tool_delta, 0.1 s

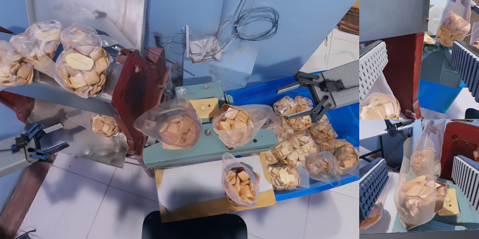R 269 589 272, -94 24 -23, -27 -14 95, 64. L -354 725 232, 91 4 42, 42 -11 -90, 63. Camera 896, 0 93 36, 100 0 0

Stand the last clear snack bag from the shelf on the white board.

R500500500500500500501 L471444493502490501502
